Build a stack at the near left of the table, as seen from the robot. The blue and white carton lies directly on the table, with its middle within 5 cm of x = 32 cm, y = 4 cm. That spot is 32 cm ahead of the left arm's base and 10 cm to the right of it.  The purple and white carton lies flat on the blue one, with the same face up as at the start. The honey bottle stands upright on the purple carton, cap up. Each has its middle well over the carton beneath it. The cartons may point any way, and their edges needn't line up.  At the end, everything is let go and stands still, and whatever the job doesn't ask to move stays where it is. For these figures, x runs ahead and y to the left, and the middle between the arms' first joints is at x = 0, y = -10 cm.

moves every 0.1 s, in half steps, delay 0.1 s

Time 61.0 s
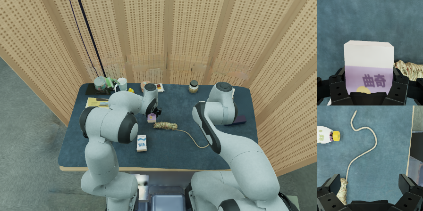C557 R569730367501600500501500400085e569646248 L486783405499600499600501504056e454647321

L465500406
L467504412
L469504418
L470504426
L471506431
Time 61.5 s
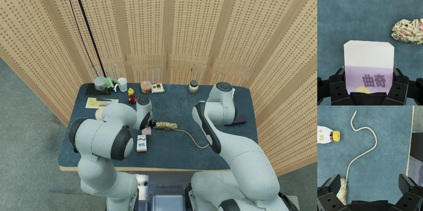C557 R569730367501600500501500400085e569646248 L478784382500600499600500504056e452641305

L475510437
L479510442
L481512449
L483514455
L489522466
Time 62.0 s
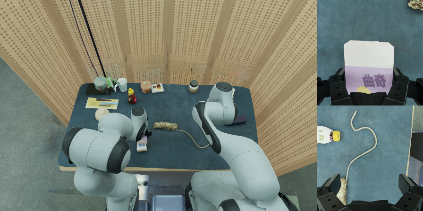C557 R569730367501600500501500400085e569646248 L472787367500600499600500504056e451639296

L492526475
L496526489
L499526496
L498520501
L498514501
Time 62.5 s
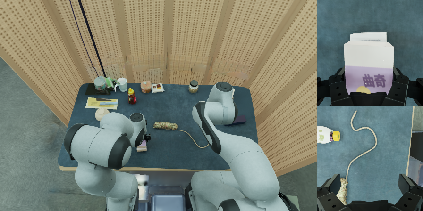C557 R569730367501600500501500400085e569646248 L471793363500600499600500504056e451639299

L500506500
hold
hold
hold
L500500500500500500529
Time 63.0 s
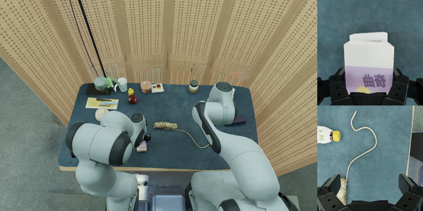C557 R569730367501600500501500400085e569646248 L470794363500600499600500504056e451640301

L500500500500500500529
L500498500500500500529
L499498498500500500522
L497470499500500500512
L497444499
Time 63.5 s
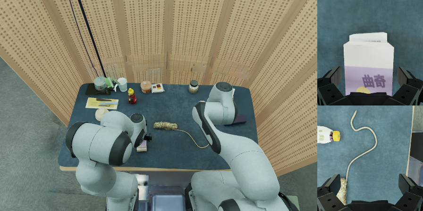C557 R569730367501600500501500400085e569646248 L471793363500600499600500504084e451639298

L497402505
L497386509
L491388537
L484400556
L477426583
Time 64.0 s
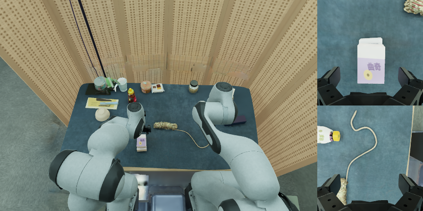C557 R569730367501600500501500400085e569646248 L469769369500600500600500504085e448638277

L472438595
L472458608
L471470610
L471482612
L469486613
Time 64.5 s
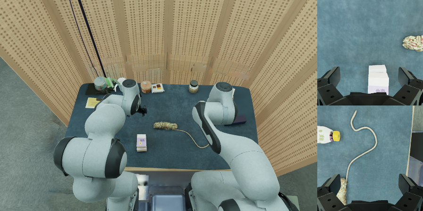C557 R569730367501600500501500400085e569646248 L462756396500600500600500504085e448638291

L470492615
L471496617
L471500617
L473500616
L470500615
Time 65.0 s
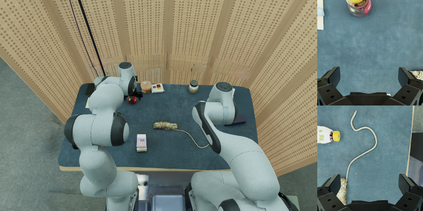C557 R569730367501600500501500400085e569646248 L454756426500600500600500504085e446645317

L471502612
L474506601
L479508591
L485512564
L490516545
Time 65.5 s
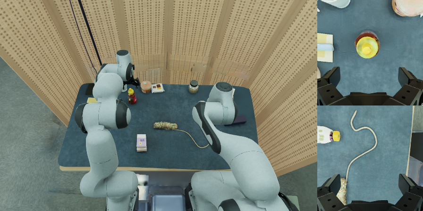C557 R569730367501600500501500400085e569646248 L447758452500600500600500504085e444658337

L497510518
L501498504
L503490495
L503492495
L501498497
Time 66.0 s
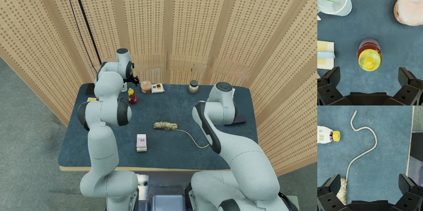C557 R569730367501600500501500400085e569646248 L446760457500600499600500504085e444662342

L501498497
L501496497
hold
hold
hold
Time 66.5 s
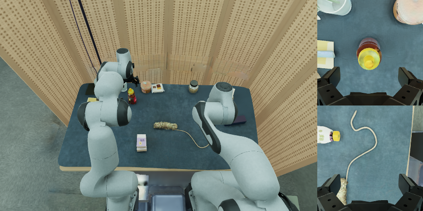C557 R569730367501600500501500400085e569646248 L446760456500600499600500504085e444662342

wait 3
L499524504
L499550504
L500566506
L499562504
L499542503
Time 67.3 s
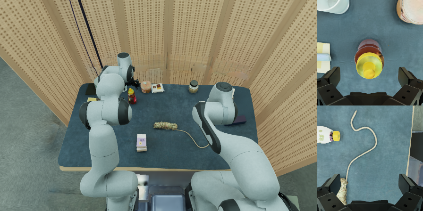C557 R569730367501600500501500400085e569646248 L446770457500600499600500504085e444665344

L501536502
L501530502
L501524502
L501512502501500502460
L501506502501500502460
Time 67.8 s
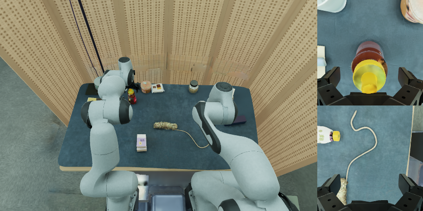C557 R569730367501600500501500400085e569646248 L445778457500600499600500504083e444668347

L501504502500500500460
L498504501500500500460
L498502501502500499460
L501500502502500499460
L501502502500500500460
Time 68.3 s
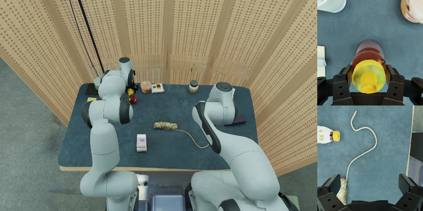C557 R569730367501600500501500400085e569646248 L446778457499600499600501504047e444668347

L501500502500500500460
L501500502500500500460
L501498502
L501482502
L501464502
L500430500
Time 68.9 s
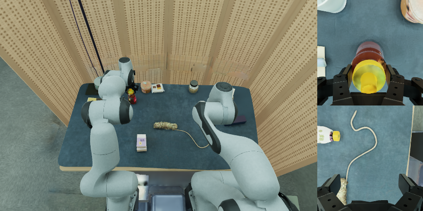C557 R569730367501600500501500400085e569646248 L446777457499600499600501504047e444668346

L499408498
L501436497
L502480499
L503508501
L501502504
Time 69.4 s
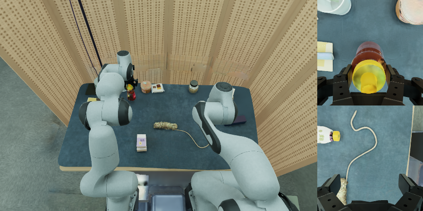C557 R569730367501600500501500400085e569646248 L446766457499600499600501504047e444664343

L501486502
L500486500
L499496498
hold
hold
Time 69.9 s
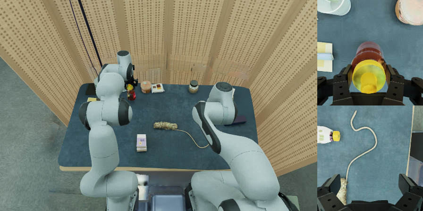C557 R569730367501600500501500400085e569646248 L446765457499600499600501504047e444664343

hold
hold
hold
L502476493
L504452486
L512436452
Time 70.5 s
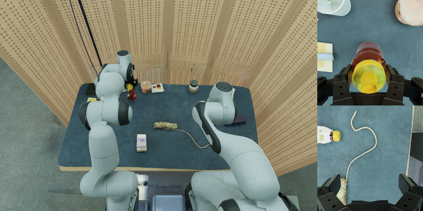C557 R569730367501600500501500400085e569646248 L446762457499600500600501504047e444662341

L520438426
L528460398
L529470396
L529484390
L527488390
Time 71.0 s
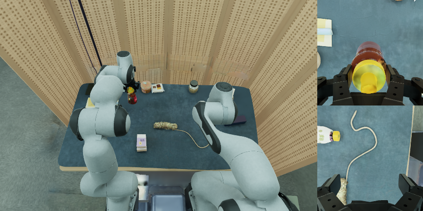C557 R569730367501600500501500400085e569646248 L451750436500600499600501503047e446648323

L529494390
L530496391
L530500391
L528500392
L525502397
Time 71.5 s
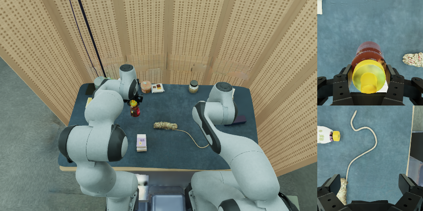C557 R569730367501600500501500400085e569646248 L459748408499600499600501503047e447639298

L527502403
L525504410
L523506415
L519506422
L519508429
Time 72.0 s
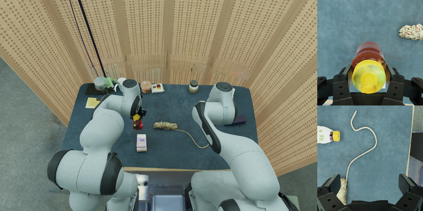C557 R569730367501600500501500400085e569646248 L465749384499600499600501503047e447638276

L519510435
L518512439
L515514449
L512516454
L510520465
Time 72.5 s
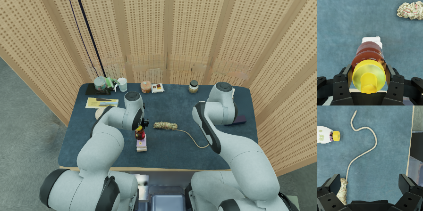C557 R569730367501600500501500400085e569646248 L469752368499600499600501503047e446640262

L508524472
L506524487
L503524497
L501518504
L501516502
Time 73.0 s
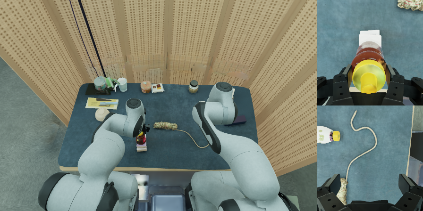C557 R569730367501600500501500400085e569646248 L470758363500600499600500503047e445641260

L501506502
hold
hold
hold
L500500500500498500538
L500500500500498500538
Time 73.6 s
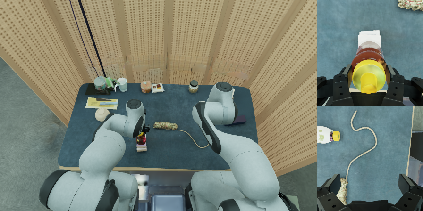C557 R569730367501600500501500400085e569646248 L470759363500600500600500504047e445640261

L500498500500500500538
L499500498500500500530
L499482496500500500521
L499464498500500500512
L499428498
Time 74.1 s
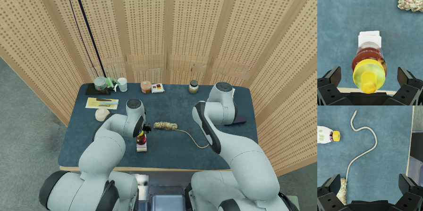C557 R569730367501600500501500400085e569646248 L471757363500600500600500504084e445641260

L499410498
L497410499
L497424499
L497464499
L497490499
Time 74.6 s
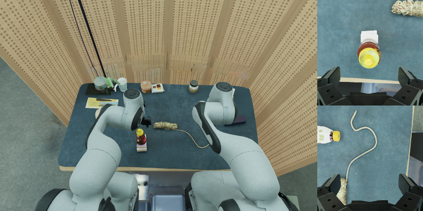C557 R569730367501600500501500400085e569646248 L471737363500600500600500504085e444645250

L497506499
hold
hold
hold
hold
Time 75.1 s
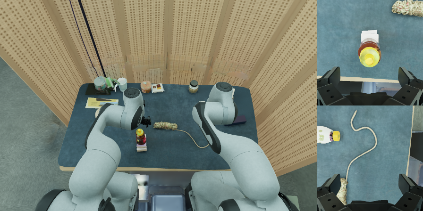C557 R569730367501600500501500400085e569646248 L471737363500600500600500504085e444645249

hold
hold
hold
hold
hold
